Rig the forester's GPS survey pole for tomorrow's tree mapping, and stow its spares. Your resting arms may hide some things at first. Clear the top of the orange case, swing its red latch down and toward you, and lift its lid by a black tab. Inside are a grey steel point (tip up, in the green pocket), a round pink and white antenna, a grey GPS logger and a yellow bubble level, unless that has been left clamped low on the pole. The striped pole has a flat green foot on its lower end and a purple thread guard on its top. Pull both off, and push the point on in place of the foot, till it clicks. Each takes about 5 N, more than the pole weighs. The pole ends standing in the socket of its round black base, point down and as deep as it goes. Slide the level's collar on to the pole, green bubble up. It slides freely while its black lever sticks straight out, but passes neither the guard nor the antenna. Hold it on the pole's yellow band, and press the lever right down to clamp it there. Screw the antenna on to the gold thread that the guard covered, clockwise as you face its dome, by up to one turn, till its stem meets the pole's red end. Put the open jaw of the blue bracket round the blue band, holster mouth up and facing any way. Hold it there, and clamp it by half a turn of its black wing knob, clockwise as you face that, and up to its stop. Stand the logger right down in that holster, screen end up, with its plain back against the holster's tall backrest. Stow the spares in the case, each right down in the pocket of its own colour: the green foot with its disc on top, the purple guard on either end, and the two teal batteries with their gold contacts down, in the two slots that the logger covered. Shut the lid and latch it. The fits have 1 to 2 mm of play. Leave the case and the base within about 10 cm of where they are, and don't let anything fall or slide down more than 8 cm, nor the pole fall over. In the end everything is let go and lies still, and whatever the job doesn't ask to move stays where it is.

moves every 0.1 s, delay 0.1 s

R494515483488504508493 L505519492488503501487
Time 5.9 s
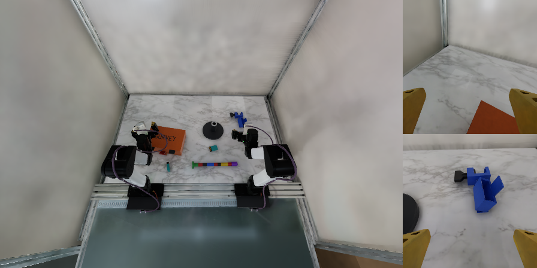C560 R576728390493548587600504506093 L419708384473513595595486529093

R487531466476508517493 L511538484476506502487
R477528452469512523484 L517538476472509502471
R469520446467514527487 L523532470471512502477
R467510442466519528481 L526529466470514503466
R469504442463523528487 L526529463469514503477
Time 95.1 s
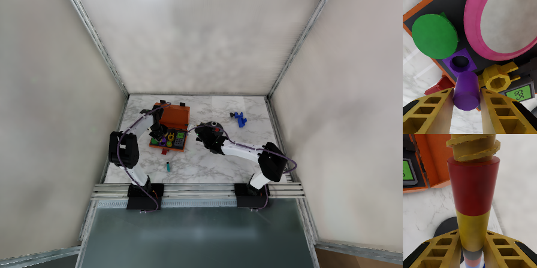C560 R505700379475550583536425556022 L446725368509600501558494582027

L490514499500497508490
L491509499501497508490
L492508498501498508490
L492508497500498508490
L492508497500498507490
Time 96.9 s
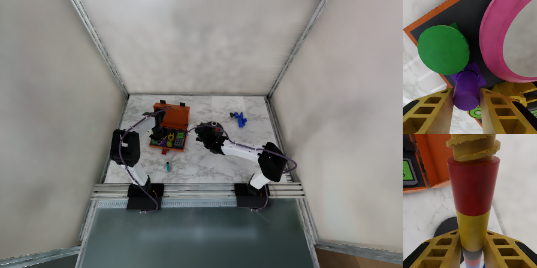C560 R505700379475550583536426556022 L444730367501600499555501583027

L502507501497501500490
L501505501
hold
L500497501
L500496500
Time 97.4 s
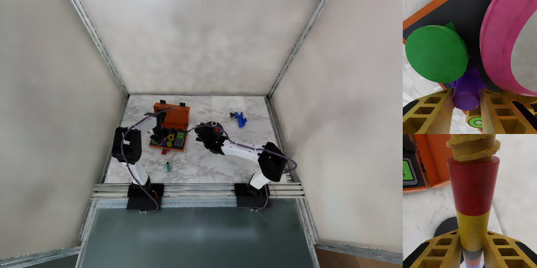C560 R505700379475550583536426556022 L444733367500600496556503583027

L500496501
L500496500
L500497500
L500498500
hold
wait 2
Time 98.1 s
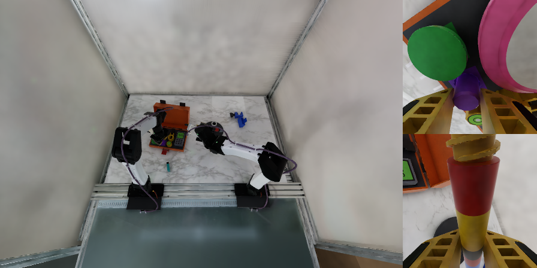C560 R505700379475550583536426556022 L444733367500600496556503583027

L501502502502500499490
L501504504505500499490
L500506502505500499490
L500508500505500499490
L500505500505500499490
L500502501504500499490
L500502501504500499490
L500502501504500499490
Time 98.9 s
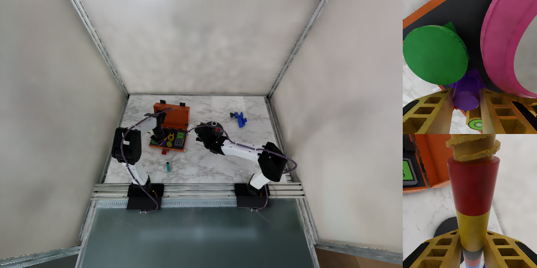C560 R505700379475550583536426556022 L444734367501600497556502583027

L500502501503500499490
L500502501503500499490
L501502501
L501502501
L501502501
hold
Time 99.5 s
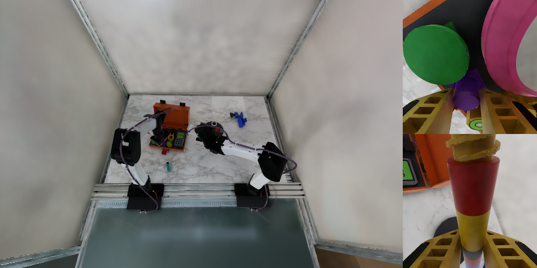C560 R505700379475550583536426556022 L444734367501600499556500583027

hold
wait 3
L500501499500500500514
L500501499500500500507
hold
L501498501
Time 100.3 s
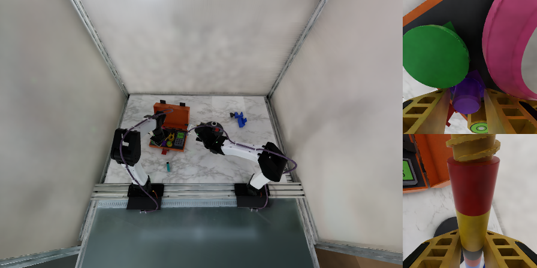C560 R505700379475550583536426556022 L444735367501600500556499583035

L501497501
L500497501
L500497501
L500497501
L500497501
L499486496498503500500
L498474490495505501500
L496464492495517501513
L494459493495527502513
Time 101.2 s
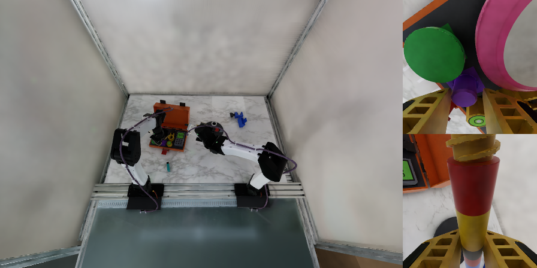C560 R505700379475550583536426556022 L444732368501600500558500581036

L490459511498539501540
L487461528499548501539
L483476541500547501530
L483496544498545502511
L486514522494535503505
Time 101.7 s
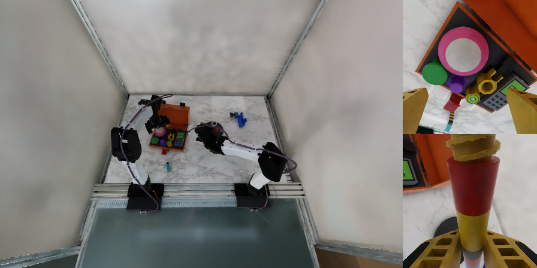C560 R505700379475550583536426556022 L442715382502600507588495547090

L490519506493526502500
L494513495494516501500
L496508495495509501500
L496507495496505500500
L496507495496502500500
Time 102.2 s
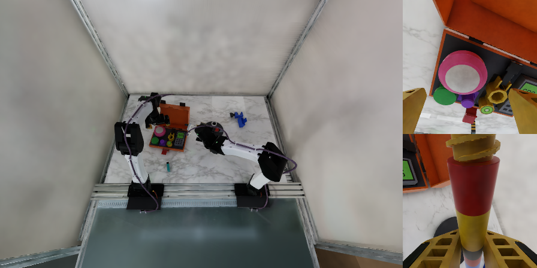C560 R505700378475550583536426556022 L440718387501600504597498522092

L496507495496501500500
L497506495496500500500
L497506496496500500500
L499504496
L499502498
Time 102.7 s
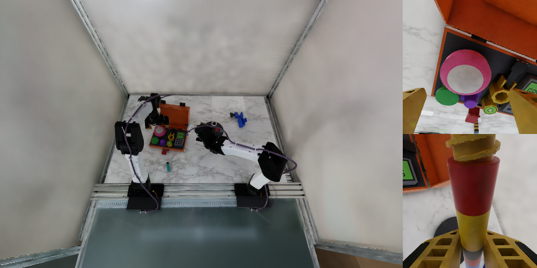C560 R505700378475550583536426556022 L439720386501600501598499521092

hold
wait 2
L500507502502500500500
L499514504
L499515504
L499518505
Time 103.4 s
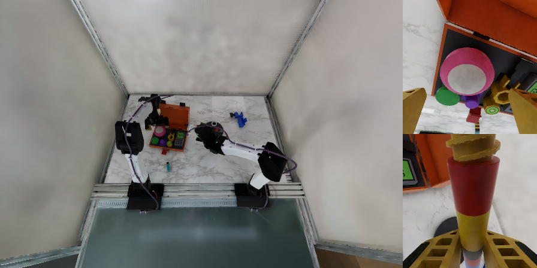C560 R505700378475550583536426556022 L438722385501600499598500521092

L500519505503500500500
L500520505
L501516505
L501514505
L501514504502500500500
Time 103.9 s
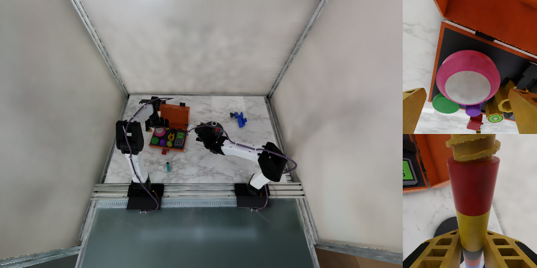C560 R505700378475550583536426556022 L438726385501600499598500521092

L501515503
L500515502
L500514502
L501510503
L501507505
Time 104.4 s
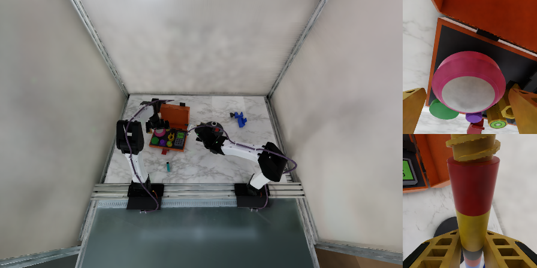C560 R505700379475550583536426556022 L438729384500600498598500521092

L501507505
L501507504
L500507504
L500505503
L501503503
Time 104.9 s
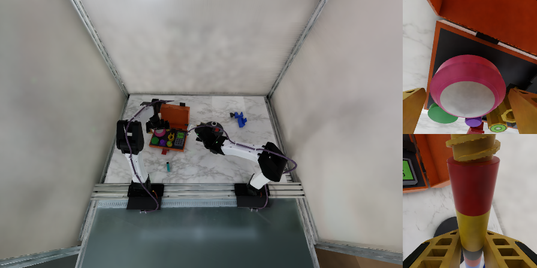C560 R505700379475550583536426556022 L438730384501600499598500521092

L501502502
hold
hold
hold
hold
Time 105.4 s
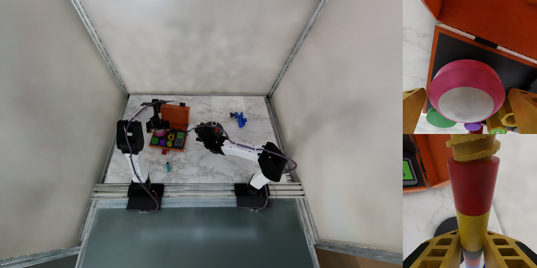C560 R505700379475550583536426556022 L438731385501600500598499521092

hold
L500500499499500500460
L500500499499500500460
L500500499499500500460
L500500499499500500460
L500500499499500500460
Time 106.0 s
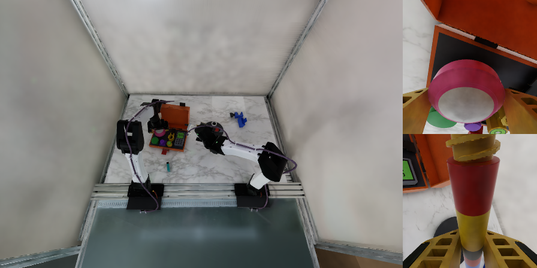C560 R505700379475550583536426556022 L438731385501600500598499521076

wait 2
L500490495497500500490
L500480491495499500490
L505469492496496497490
L510460494498492494490
L520450489499482484490
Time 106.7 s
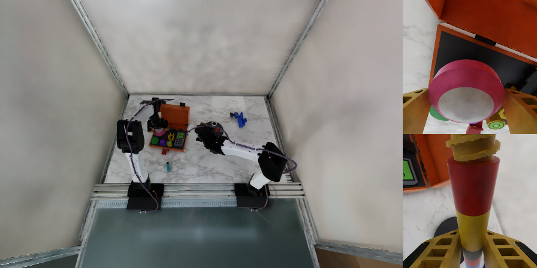C560 R505700379475550583536426556022 L438727385501600498598499522076

L529441485500472475490
L536423478500461464490
L539404475501452458490
L541394472497449453490
L544395468492450449490
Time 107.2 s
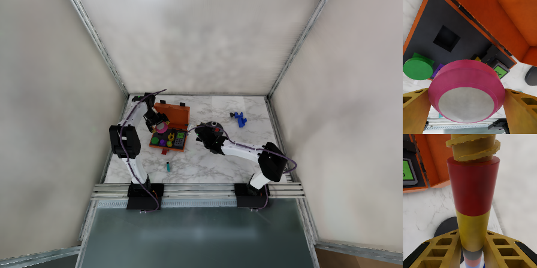C560 R505700379475550583536426556022 L447709381532595504578472556076

L544408464484456448490
L542417463480461448490
L539432468480470454490
L536441472482477461490
L530457479487485470490
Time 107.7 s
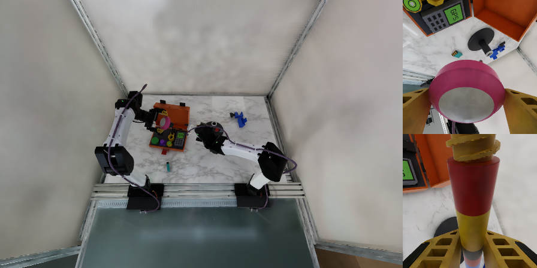C560 R505700379475550583536426556022 L459683370570569517519459589076

L526468485492491478490
L518475491498495485490
L514476495503498489490
L510476496506499492490
L509477495507500493490
